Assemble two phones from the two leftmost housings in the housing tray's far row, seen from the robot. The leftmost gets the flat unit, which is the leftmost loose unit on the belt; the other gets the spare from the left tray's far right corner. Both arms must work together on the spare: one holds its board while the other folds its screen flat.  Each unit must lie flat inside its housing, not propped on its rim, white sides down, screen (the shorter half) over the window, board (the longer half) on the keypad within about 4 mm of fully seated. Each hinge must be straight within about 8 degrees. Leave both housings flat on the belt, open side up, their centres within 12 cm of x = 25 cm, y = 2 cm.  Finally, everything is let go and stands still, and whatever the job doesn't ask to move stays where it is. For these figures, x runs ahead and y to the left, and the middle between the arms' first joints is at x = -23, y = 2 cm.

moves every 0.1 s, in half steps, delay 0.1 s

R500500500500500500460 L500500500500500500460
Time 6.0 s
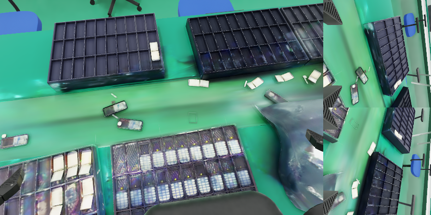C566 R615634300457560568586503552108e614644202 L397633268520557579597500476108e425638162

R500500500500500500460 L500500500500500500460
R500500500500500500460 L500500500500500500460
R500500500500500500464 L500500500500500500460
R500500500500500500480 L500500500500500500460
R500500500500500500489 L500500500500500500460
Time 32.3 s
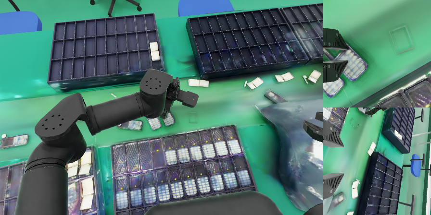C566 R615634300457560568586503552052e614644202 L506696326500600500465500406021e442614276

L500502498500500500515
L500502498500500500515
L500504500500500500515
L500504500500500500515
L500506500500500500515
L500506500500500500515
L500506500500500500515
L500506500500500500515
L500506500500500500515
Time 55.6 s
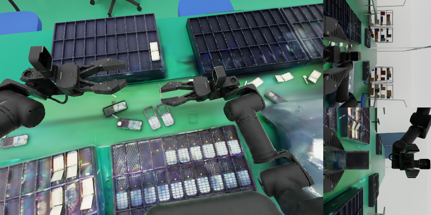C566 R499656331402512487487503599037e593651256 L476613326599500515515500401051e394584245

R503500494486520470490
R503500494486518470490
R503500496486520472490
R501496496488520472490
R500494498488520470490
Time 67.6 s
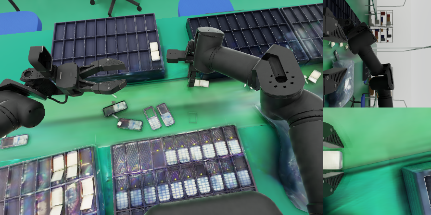C566 R535698371500600500506500600048e569597300 L475613326599500515515500401051e394584245

R500504500
R500506502
R500504502
R500504502
R500504502
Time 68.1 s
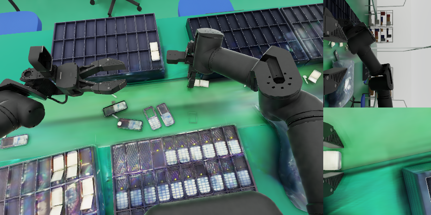C566 R535699371500600500506500600048e569598300 L475613326599500515515500401051e394584245

R500506500
R500506500
R498506500
R500500500
R500500500
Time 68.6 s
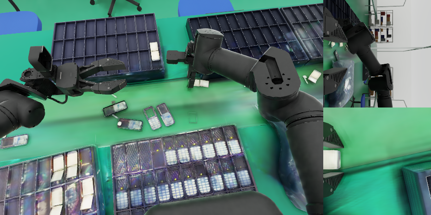C566 R535699372500600500506500600049e568598300 L475613326599500515515500401051e394584245

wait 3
R500498500
R500498500500500500478
R500498500500500500478
R500500500500500500482
R500502498500500500490
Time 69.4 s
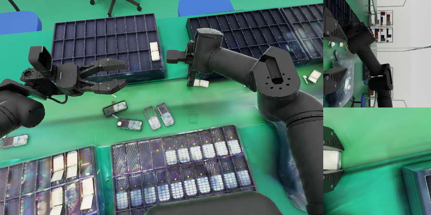C566 R535699372500600500506500600038e568598300 L475613326599500515515500401051e394584245

R500502498500500500490
R500502498500500500490
hold
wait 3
R500496498
R500492498
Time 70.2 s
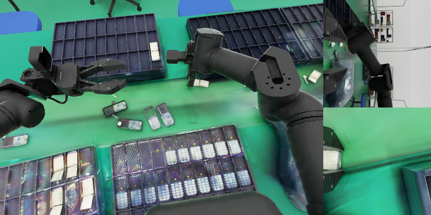C566 R535699372500600500505500600038e569597300 L475613326599500515515500401051e394584245

R500480500
R502470502
R487458490500500516490
R476454474499498532490
R476448470500496540490
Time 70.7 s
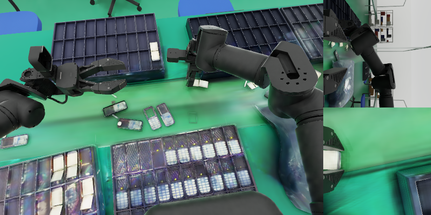C566 R532693368489599499505502600038e578594300 L475613326599500515515500401051e394584245

R470448467498496542490
R469448465498496540490
R470450467500496540490
R471452465498496540490
R473456464498496538490
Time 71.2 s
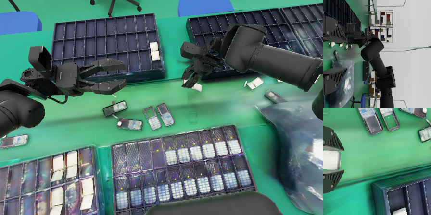C566 R525681359454589496499504600038e602592295 L475613326599500515515500401051e394584245

R471454463498496538490
R473454464498498540490
R475456464498498540490
R475458462496496538490
R473458464496496538490
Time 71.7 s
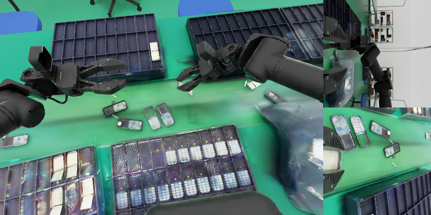C566 R517669349427568493494505600038e615597288 L475613326599500515515500401051e394584245

R473456464498496540490
R475458462498496540490
R475460462496496538490
R473460462496496538490
R473458462496496538490
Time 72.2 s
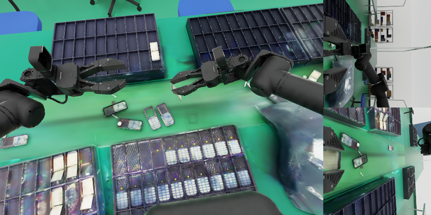C566 R509657340408537488488503599038e620604283 L475613326599500515515500401051e394584245

R475460462496498538490
R475460464496498538490
R473460464496496538490
R471460463498496540490
R485480480499498522490
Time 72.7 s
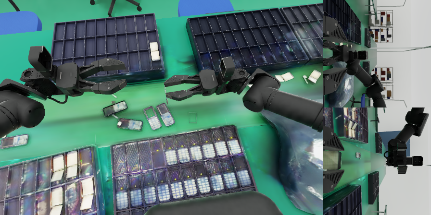C566 R502645331401503484484500599038e619612280 L475613326599500515515500401051e394584245

R495500493497500506490
R501498504
R501498504
R501498504
R501498504
R501498504
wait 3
L501512504e503506507
L510542514498498502500e513518522
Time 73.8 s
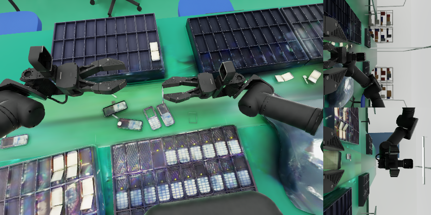C566 R501645330401500484484501599038e617615280 L475613326599500515515501401051e395586247

L525582522e528538545
L541616522e542560559
L552638516e552578560
L560638503e555586551
L562626493e555586537
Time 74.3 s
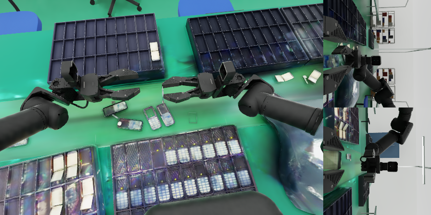C566 R501645330401500484484501599038e617615280 L486640331599501516516500401051e404598257

L555600486500502498500e547574523
L534564487e532552513
L515528494e514522504
L502506500
hold
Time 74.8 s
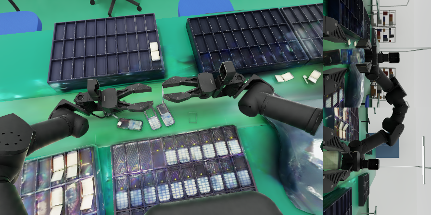C566 R501645330401500484484501599038e617615280 L493653329599500515515500401051e412610262

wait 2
L522502501496500499500e507500507
L560504503492500499500e522500517
L573504499492502499500e525500520
L541500496e516500513
L508500501
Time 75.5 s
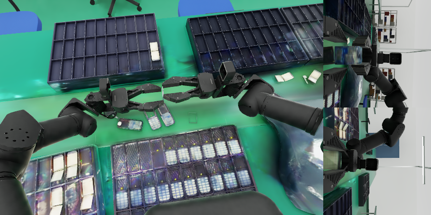C566 R501645330401500484484501599038e617615280 L503654329599500515515496401051e414610264

hold
hold
hold
hold
L500500500500500500476
L500500500500500500476
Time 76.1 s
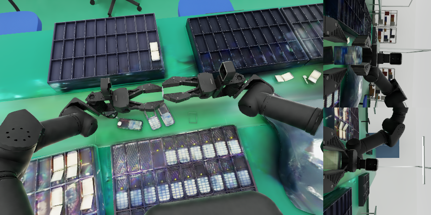C566 R501645330401500484484501599038e617615280 L503654329599500515515496401046e415610264

L500500500500500500481
L500498500500500500490
L500498500500500500490
L500500500500500500490
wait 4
R500500498500500500515
R500500498500500500515
